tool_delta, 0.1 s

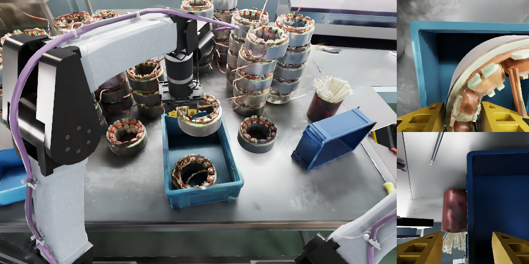R 496 445 405, -29 70 65, -92 -1 -40, 38. L -45 396 435, -3 99 17, 99 0 14, 27. Camera 556, 0 74 68, 100 1 0

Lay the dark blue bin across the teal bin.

R500498506501500499500 L498500506501499500473
